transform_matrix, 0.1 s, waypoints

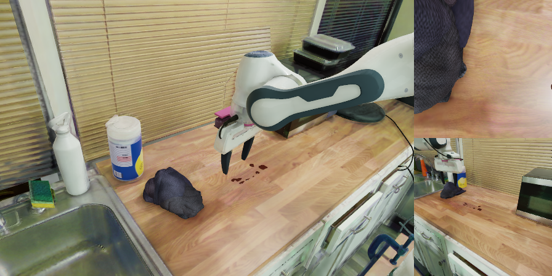R 508 160 154, 3 1 -100, 15 -99 -1, 92. Camera 71 665 674, 63 -55 -55, -62 -78 7
matrix: 0.989 0.146 0.031 0.508 0.146 -0.989 0.013 0.160 0.032 -0.008 -0.999 0.154; gripper: 0.092

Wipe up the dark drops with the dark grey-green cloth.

matrix: 0.990 0.142 0.009 0.527 0.142 -0.990 0.002 0.179 0.009 0.000 -1.000 0.160
